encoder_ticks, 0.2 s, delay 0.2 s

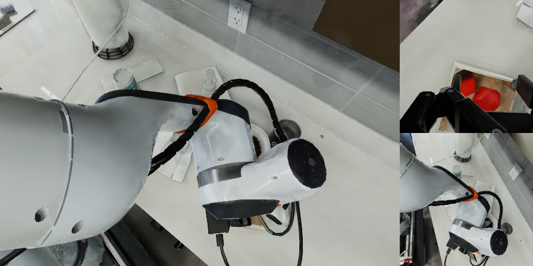R joints 13 -2 -40 -139 6 125 2, 384 -174 156, -14 20 -97, 57 82 9, 67. Camera 242 -236 820, 29 33 -90, 75 -66 0
2192,2025,1589,462,2122,3476,2067,67

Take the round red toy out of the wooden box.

2192,2137,1600,553,2204,3478,2221,66
